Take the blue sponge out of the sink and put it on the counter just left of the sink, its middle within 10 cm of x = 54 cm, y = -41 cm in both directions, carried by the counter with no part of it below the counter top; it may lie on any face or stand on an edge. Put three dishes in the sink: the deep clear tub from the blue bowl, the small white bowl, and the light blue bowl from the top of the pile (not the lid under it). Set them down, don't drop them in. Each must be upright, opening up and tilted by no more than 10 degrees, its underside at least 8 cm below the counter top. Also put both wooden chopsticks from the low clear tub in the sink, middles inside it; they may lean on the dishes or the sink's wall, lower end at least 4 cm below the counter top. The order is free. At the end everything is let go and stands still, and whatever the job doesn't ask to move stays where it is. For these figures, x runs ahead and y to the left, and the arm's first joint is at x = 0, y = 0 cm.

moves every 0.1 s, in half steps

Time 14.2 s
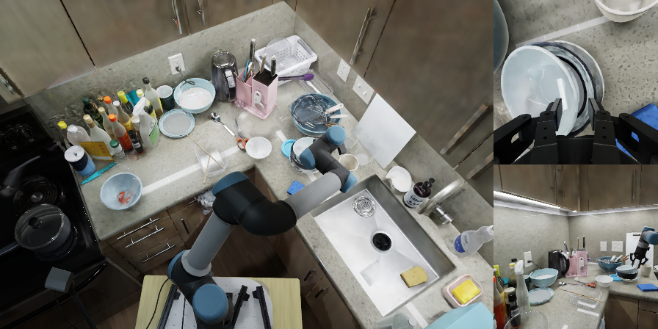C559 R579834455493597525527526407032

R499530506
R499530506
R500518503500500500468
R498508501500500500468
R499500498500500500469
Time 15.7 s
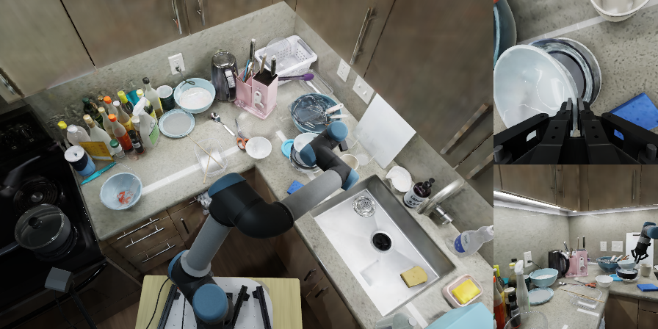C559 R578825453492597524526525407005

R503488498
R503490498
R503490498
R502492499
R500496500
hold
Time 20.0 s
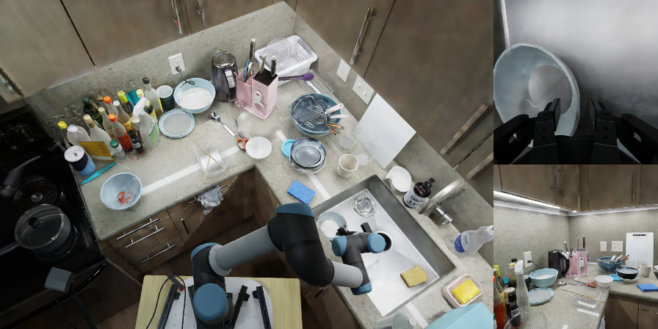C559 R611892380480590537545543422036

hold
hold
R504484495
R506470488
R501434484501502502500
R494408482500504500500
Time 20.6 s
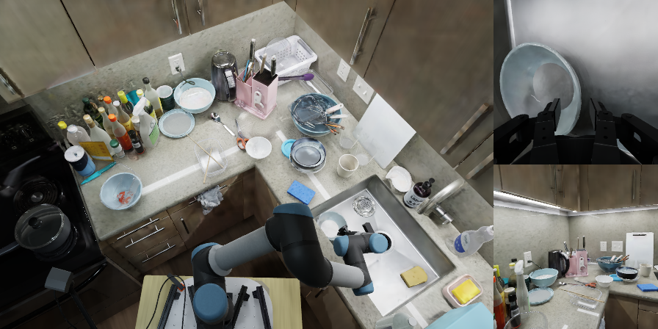C559 R611886378479590538544543421036

R471378492500508500500
R452366499502510499500
R430366523503512500500
R421374537503510500500
R409400566500508500500
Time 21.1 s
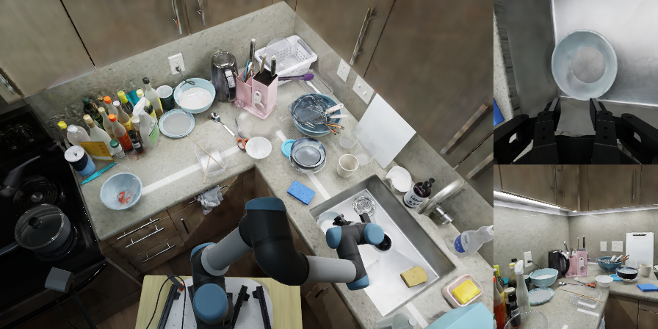C559 R598859382481590540538544419036

R404418582
R400440600
R400446603
R400450606502502499500
R400448606
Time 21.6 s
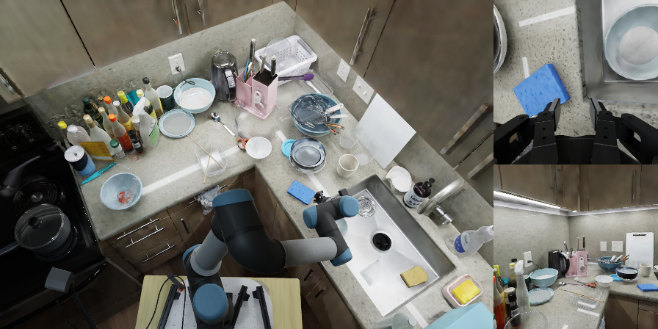C559 R576846404482590540537544418036

R400448606
R400450606
R400450606500502500500
R401450605
R401448605
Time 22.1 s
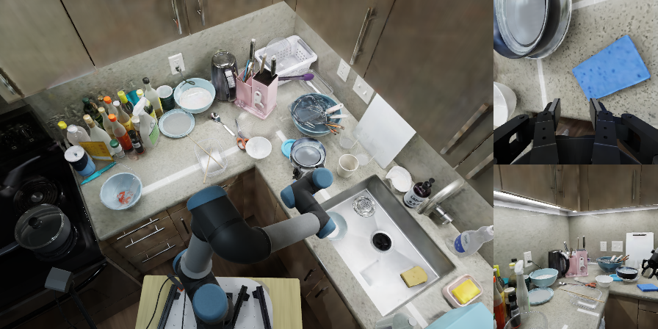C559 R553836427482590540536544418036

R401448605
R400462606502504499500
R397476606
R398502600503508500500
R403520594503508500500
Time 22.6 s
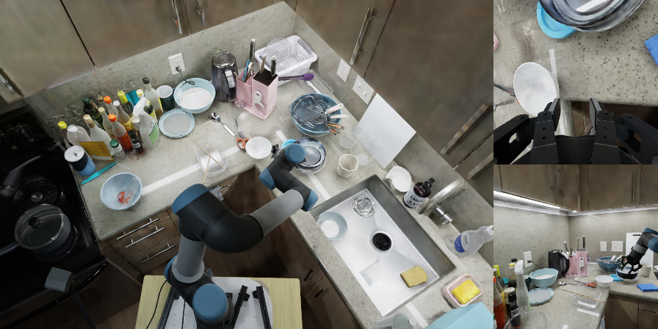C559 R530831450483589542533545417036

R427540575501508502500
R447550560500506500500
R475544536
R485536524
R497518510
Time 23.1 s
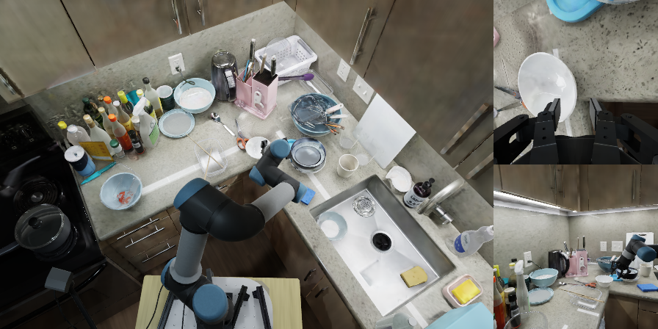C559 R521840461484589543530545416036

R499510506
hold
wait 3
R500512507
R500524513
R498534517
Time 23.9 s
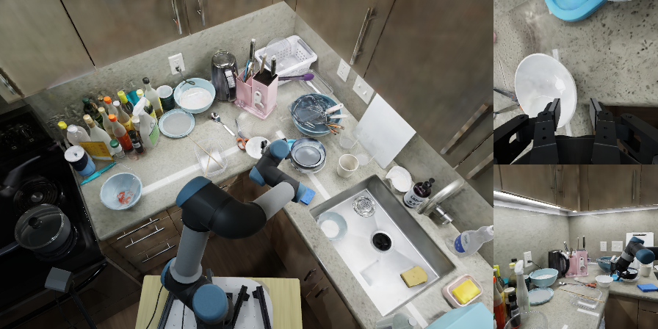C559 R521843462485589543530545416036

R498534517
R495532516
R495530516
R495526514
R497524512
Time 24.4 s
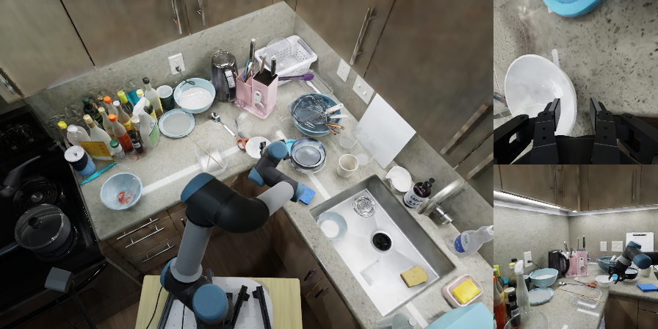C559 R520850466485589543530545416036

R498514507502500499464
R498504504502500499464
R500498500502500499465
R500498500500500500480
R500486500500500500494
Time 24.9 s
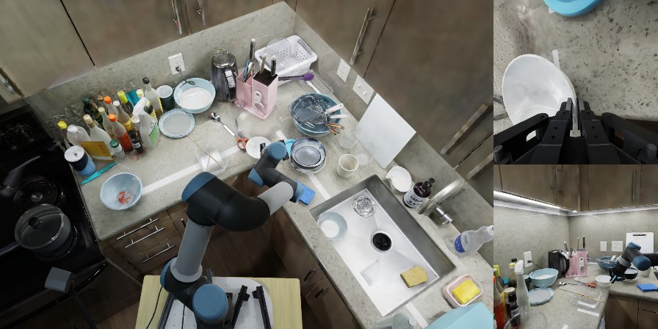C559 R520851466485589543530546416005

R499476498500500500495
R500456500500500500495
R500442500
R501442502
R501450502
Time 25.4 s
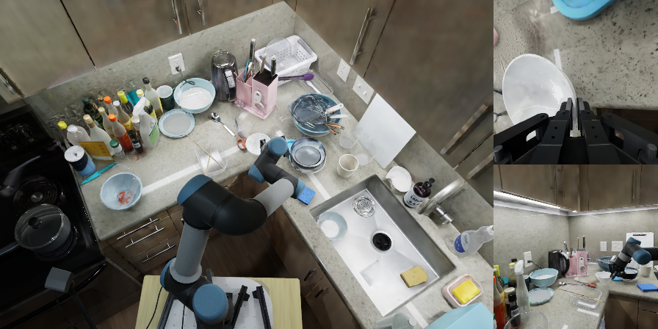C559 R520842466485589543530545416005

R501470502
R501482502
R500492500
R500492500
R501492502
R501492502
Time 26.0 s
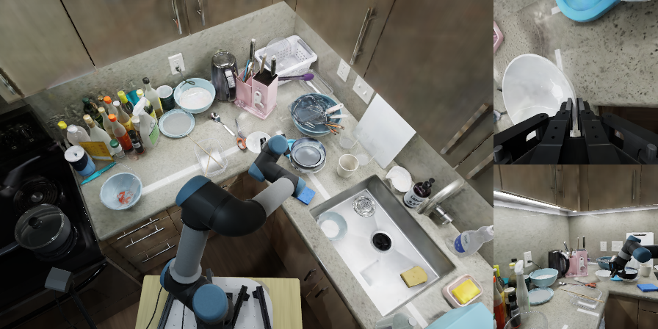C559 R520840466485589543530545416005

R500494500
hold
hold
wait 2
R504486495
R507472492
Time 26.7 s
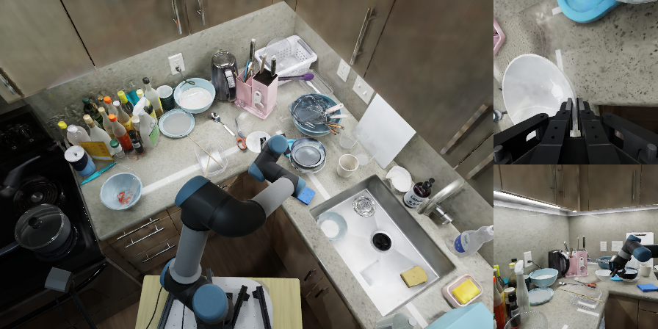C559 R520838466485589543530546416005

R525470466
R541478444
R566484408
R576484392
R591490381
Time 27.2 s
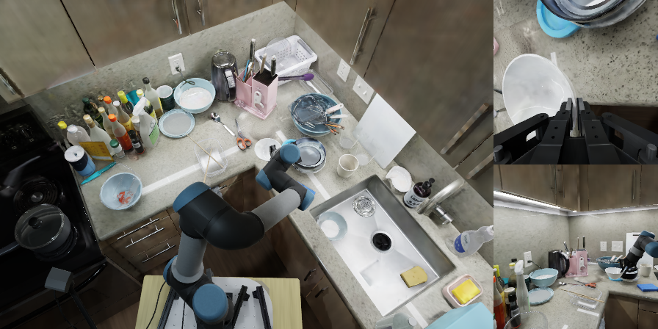C559 R532833449485589543530546416005

R596494382
R604502386
R607506389
R609512392
R610514394
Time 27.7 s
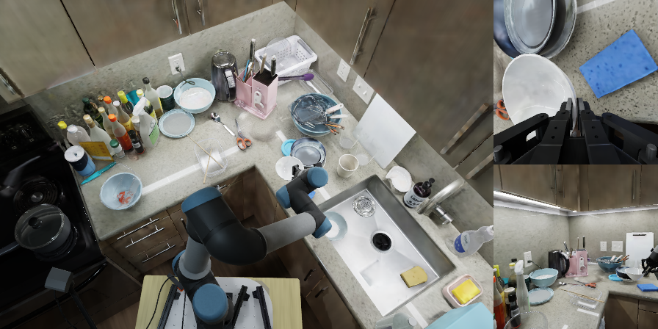C559 R555834424485589543530546416005

R610516394
R612516396
R612518396
R612518396
R612518396
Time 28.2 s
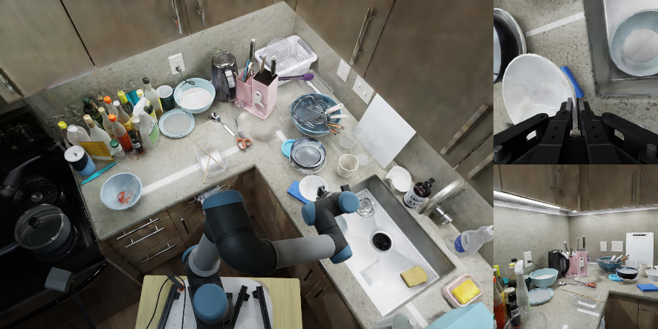C559 R580837401485589543530545416005

R613518394
R613522394
R612528396
R604546396498502501495
R598560398498504501495
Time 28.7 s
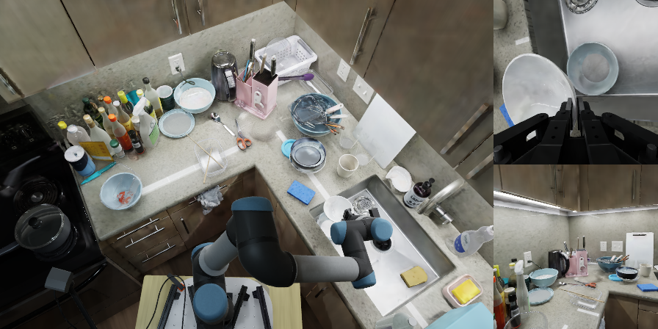C559 R605842378486589543530545416005

R584586402
R576600408501506502495
R557622417500506500495
R549630423500508500495
R537632432500506500495
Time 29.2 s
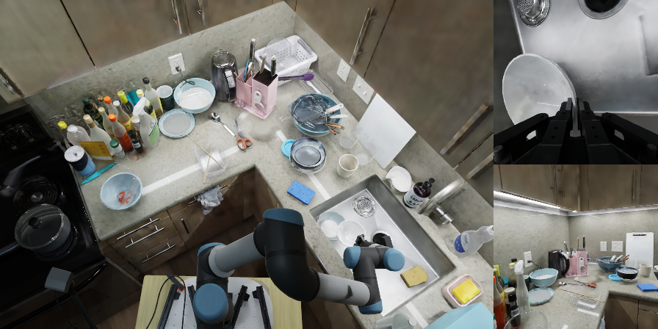C559 R619865359488589543526545415005

R531628439501506502495
R523608450500506500495
R517590460
R511562474
R505550484
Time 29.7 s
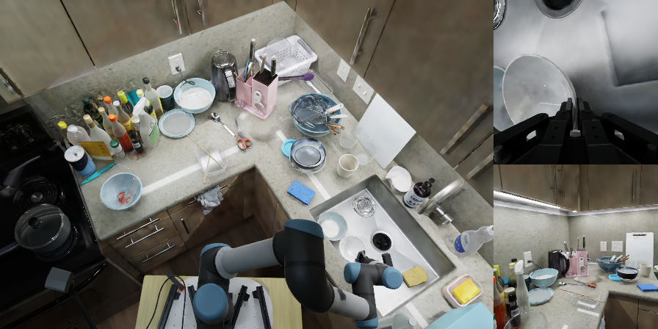C559 R624885350490589544524545414005

R502536493
R499534496
R500522497
R499514498
R499508498500502503531
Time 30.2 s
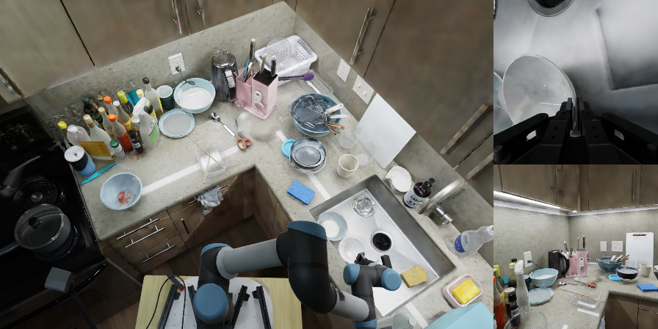C559 R625888349490589544524545414005

R498508497500502503531
R498508497500502503531
R499506498500500500520
R497504500500500500508
hold
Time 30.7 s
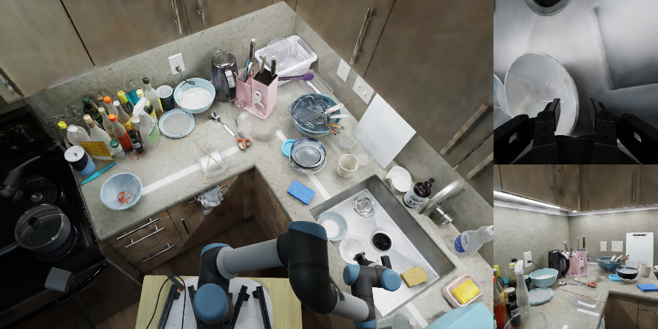C559 R625889349490589544523545414036

hold
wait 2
R501484492
R504470485
R500432477492490493500
R496404475485480486500
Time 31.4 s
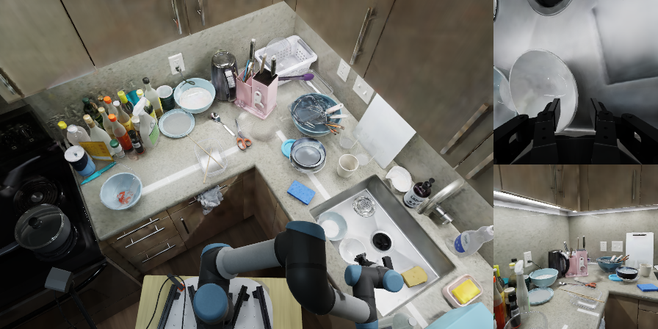C559 R624883346490590541526543413036

R484368479471460472500
R474354485464448462500
R447352500465444457500
R428360507470448457500
R397388523480462467500
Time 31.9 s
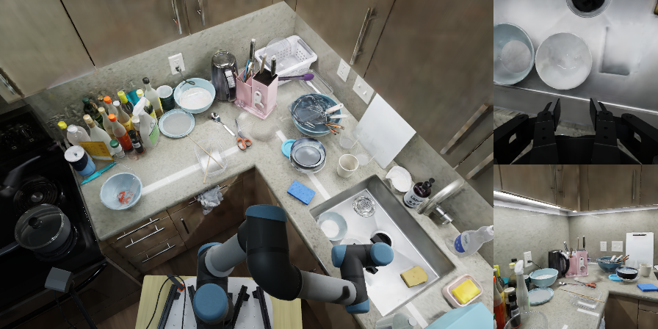C559 R613854345505598517564510424036

R380410530485472474500
R362440539494486485500
R357454543496490491500
R352466547499494496500
R353468548499496496500
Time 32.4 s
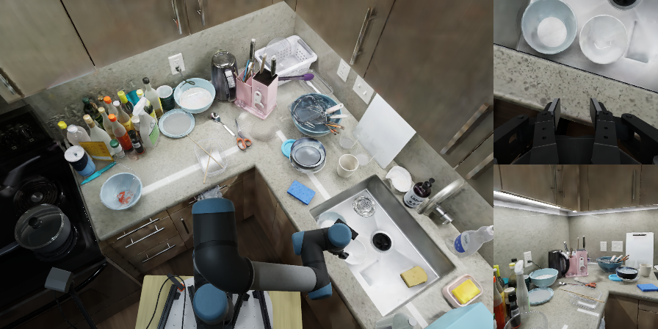C559 R582843353513598513572500431036

R352470547
R354470545499498496500
R351470545499496496500
R351470545499496496500
R351472545499496496500
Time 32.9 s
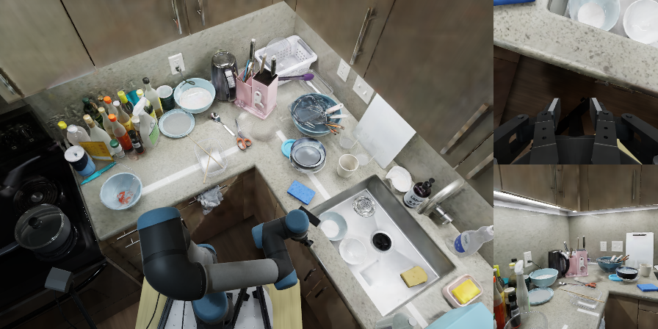C559 R549837363515598513574498432036

R351472545
R351472545498496497500
R351472545
R350474543499496496500
R350474543
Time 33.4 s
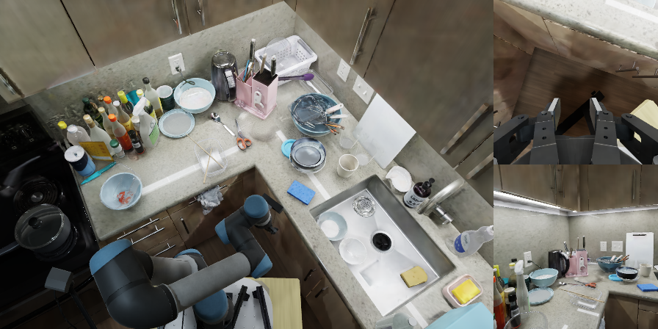C559 R519832372516598512575496434036

R350474543499496496500
R350474543
R350474543
R351472545500498497500
R351472545499496496500
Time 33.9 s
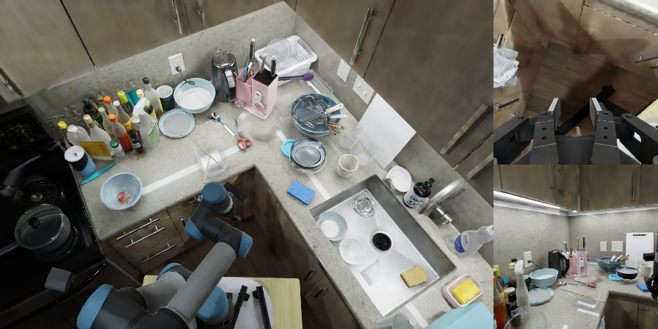C559 R482826383518598511576493435036

R351472545
R351472545500496497500
R351472545
R351472545500496497500
R351472545
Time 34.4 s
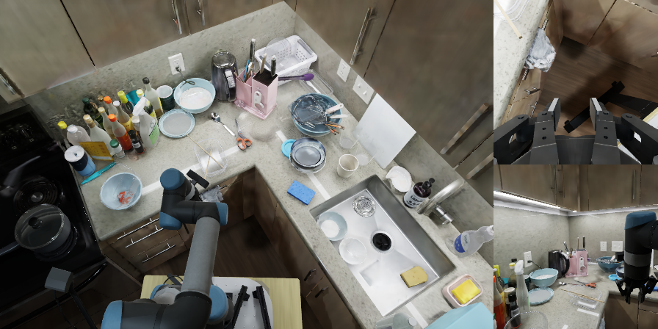C559 R449821393520597511577491437036

R351474545499496496500
R350474543
R350474543
R350472543499498498500
R350474543500496497500
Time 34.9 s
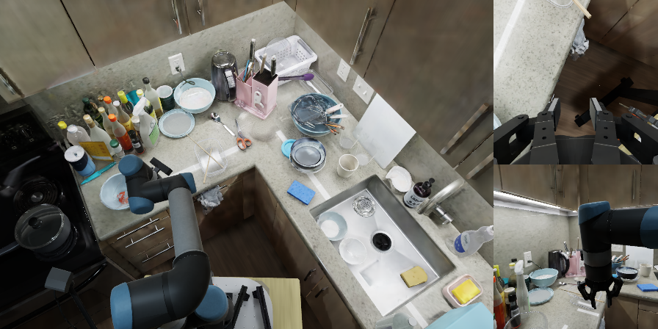C559 R416815402522597511578489439036

R350474543
R350474543500496497500
R350474543
R350474543498496497500
R350474543
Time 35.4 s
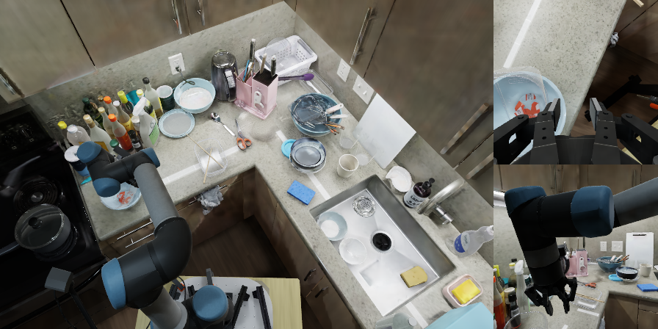C559 R382810412523597511580487441036

R349474542500496497500
R349476542
R356496539
R368516537499498498500
R405546527
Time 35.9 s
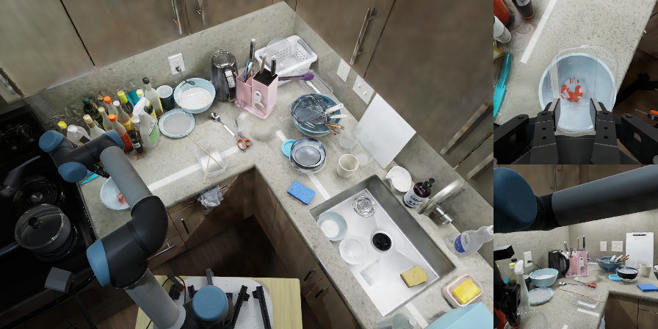C559 R351809422525596511580486442036

R437560520
R477556510
R492542506
R501520502
R498508501
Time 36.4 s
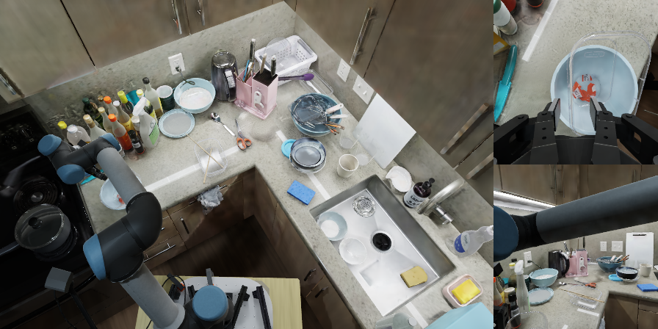C559 R347819424525596511580486442036

hold
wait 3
R501514502
R502526503
R505542506501502502500
R505546506
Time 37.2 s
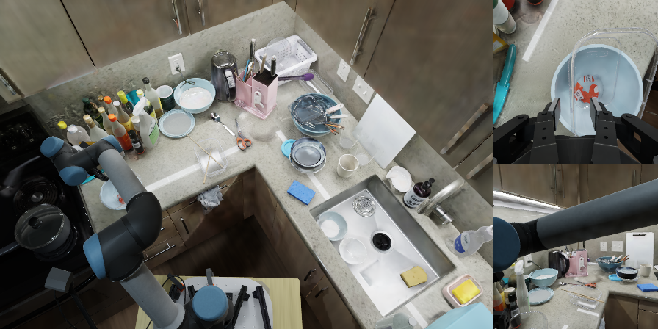C559 R347823425524596511580486442036

R508544507
R508538504
R508534504
R508534504
R508530504
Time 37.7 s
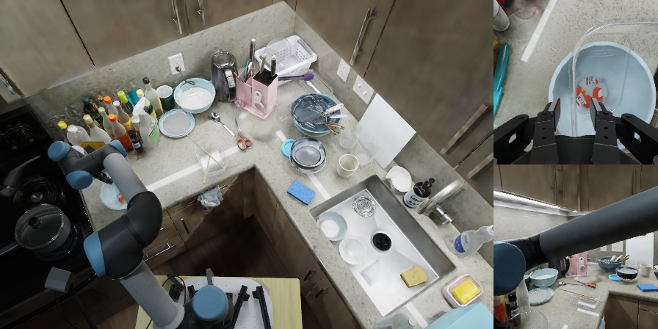C559 R348831426524596511580487442036

R508526504
R506516501500500500464
R503506500500500500464
R503500500500500500465
R501498502500500500479
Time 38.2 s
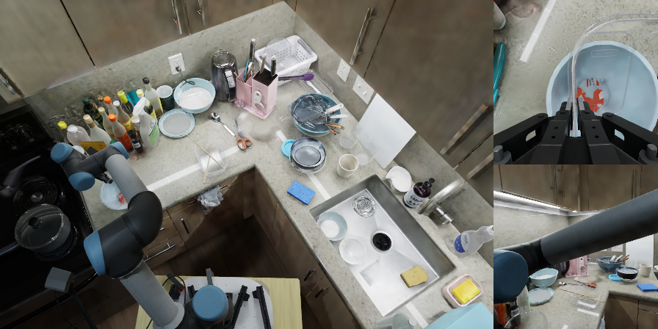C559 R349834426524596511580487442005

R501486502500500500494
R500474500
R500448500
R500428500
R500414500
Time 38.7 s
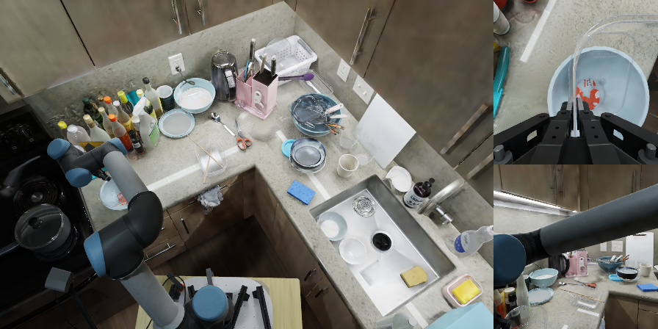C559 R349826426525596511580486442004

R500414500
R498428501
R498442501
R500466500
R500478500
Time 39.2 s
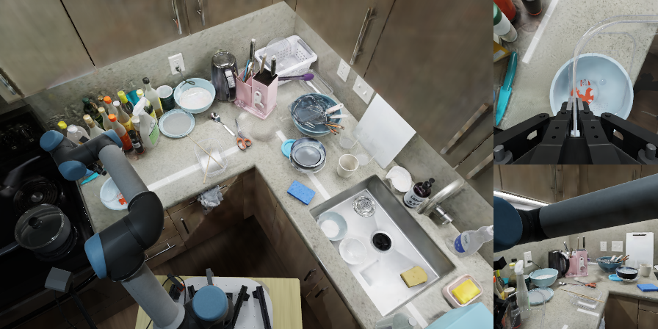C559 R349815426525596511580486442004

R500488500
R500488500
R500490500
R500490500
R500492500
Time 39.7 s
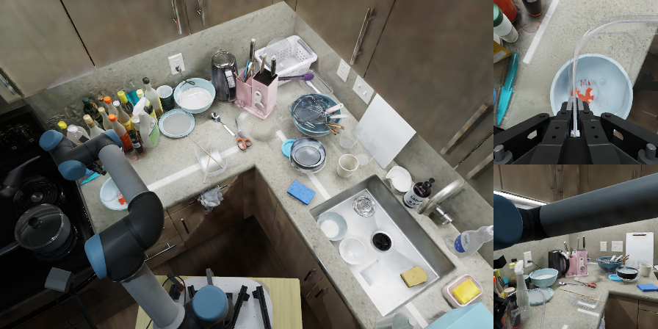C559 R349814426524596511580486442004

R500494500
hold
hold
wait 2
R506484498
R510468497
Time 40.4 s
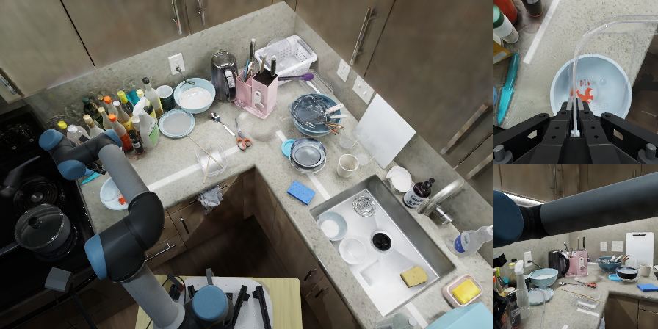C559 R350812426524596511580487442004

R543460487
R573464480
R616484468
R635500463
R651514458
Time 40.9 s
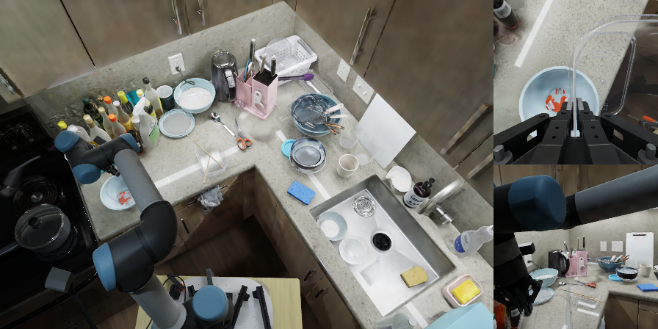C559 R370808420524596511580487442004

R651514458
R651516458
R651516458
R653516460
R653516460
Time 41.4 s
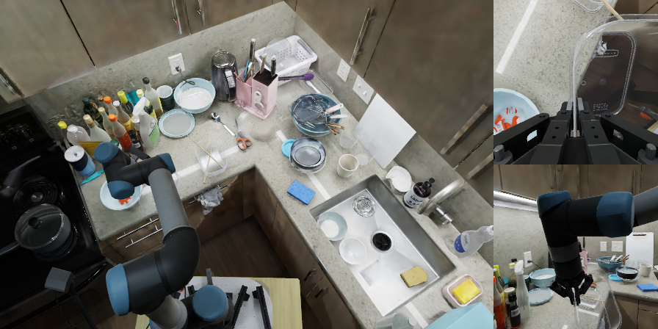C559 R404811410524596511580487442004

R651516458
R650516457
R650518457
R651518458
R651518458
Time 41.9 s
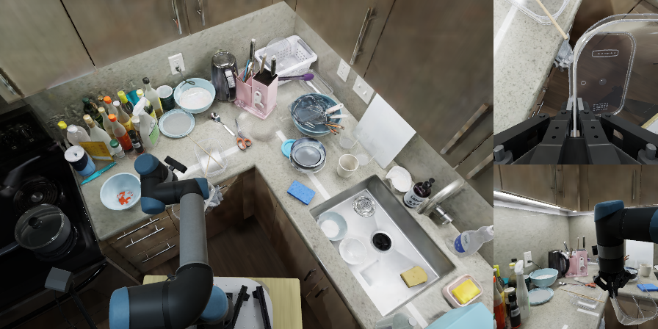C559 R438814401524596511580487442004

R650516457
R650518457498502501496
R650518457
R650518457
R650518457
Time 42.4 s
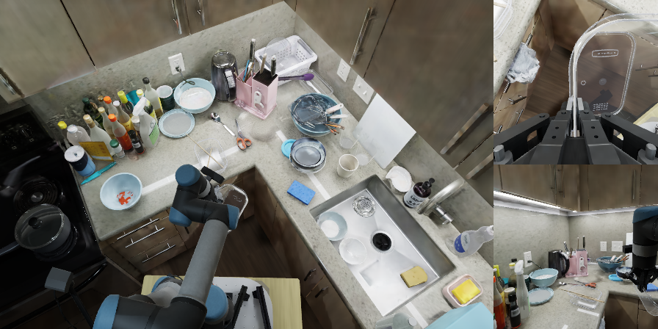C559 R472817391524596511580487441004

R650518457
R650518457
R650518457
R650518457
R650520457
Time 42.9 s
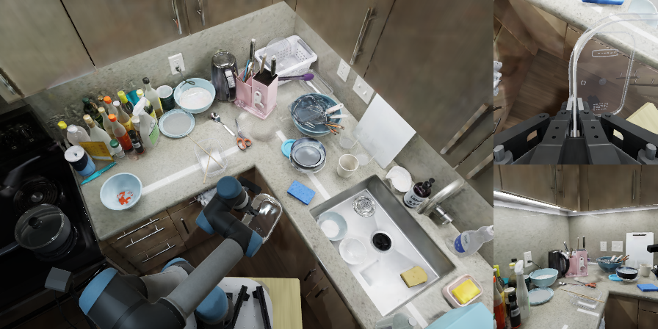C559 R503819383524596511580487441004

R650520457
R649520458
R647520456
R650520457
R650520457
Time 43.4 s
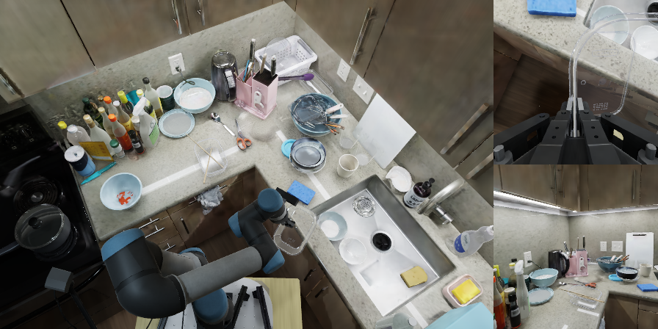C559 R540823372524596511580487441004

R651518458
R651518458498500501496
R651518458
R651518458
R651518458
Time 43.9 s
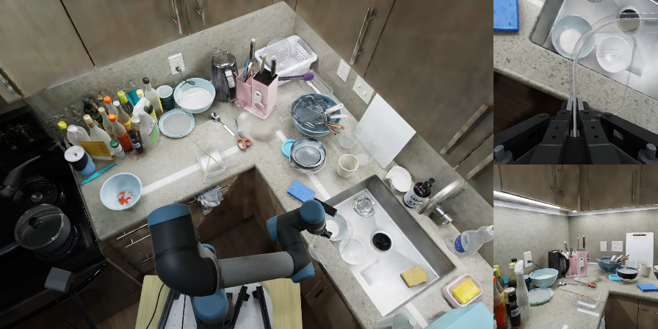C559 R574826363524597510580486441004

R651520458
R651520458
R651520458
R653522457500502503496
R650524457
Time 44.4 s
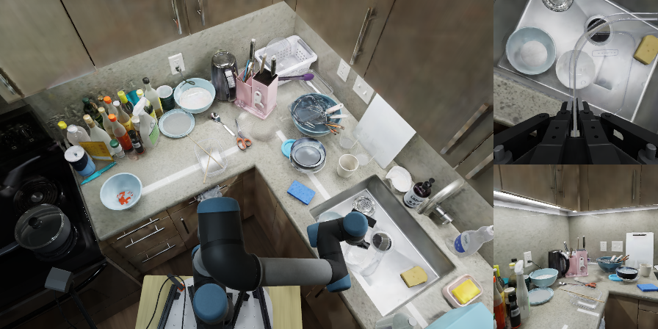C559 R608829353524597510579486441004

R646540455496504505496
R641554454492506506496
R622588453486514511496
R604608452481520514496
R567638457476528521496
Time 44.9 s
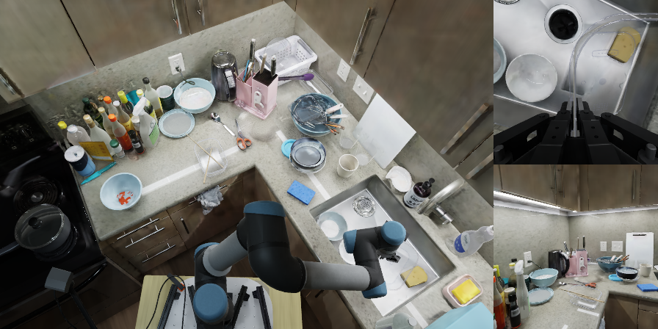C559 R636844343518598499574486434004

R543652460471530525496
R517658467472532526496
R510652470473530528496
R503626478481524524496
R502608483484520522496
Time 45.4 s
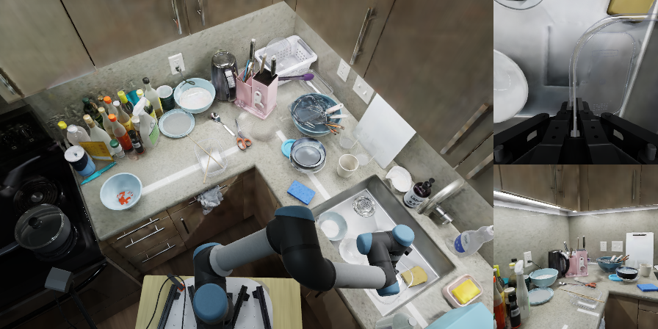C559 R641873336497597478561485422004

R500576490490512513496
R498560494493508508496
R494540499
R496536501
R498524501
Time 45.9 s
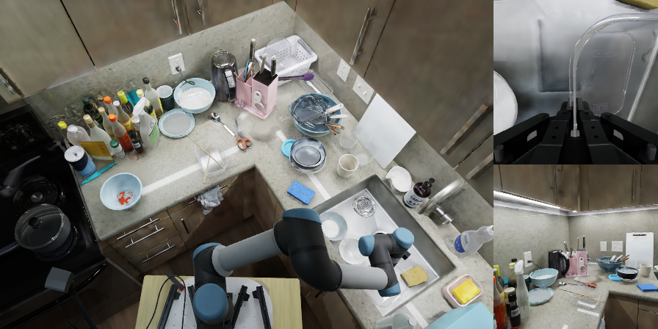C559 R641883335492596475558484420004

R496518501
R496512501500500503532
R496512501500500503532
R496510501500500503532
R496512501500500500521
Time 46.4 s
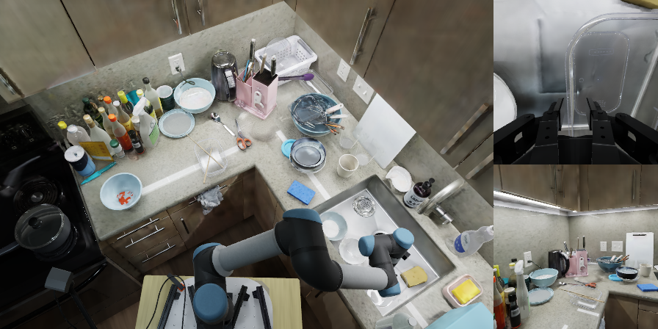C559 R641883335491596475558484420031

R497508500500500500509
R498506501
hold
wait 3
R501484504
R500466510
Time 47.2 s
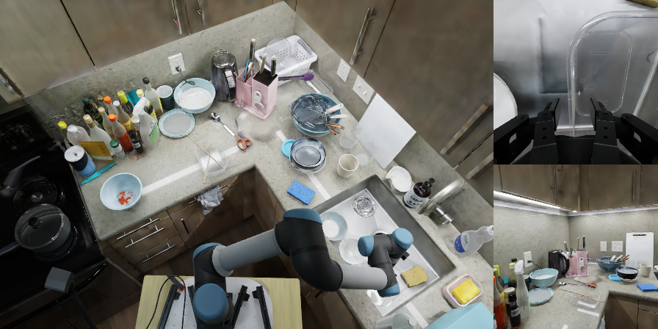C559 R641883335491596475558485420036

R483434528
R467412543
R434396562
R413396571
R393400578500502500500
